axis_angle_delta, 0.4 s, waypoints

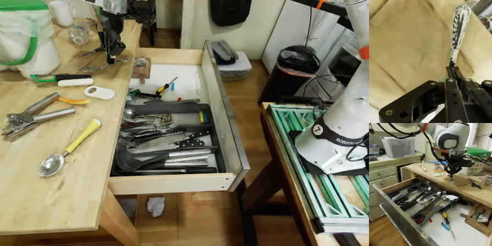R 755 -255 46, 24 19 -95, -74 67 -5, 5. Camera 498 364 425, -4 -65 -76, -100 -1 6

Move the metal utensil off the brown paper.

position: -2.6 0.2 0.6; rotation: -0.03 -0.03 1.00 23.1; gripper: 0.0
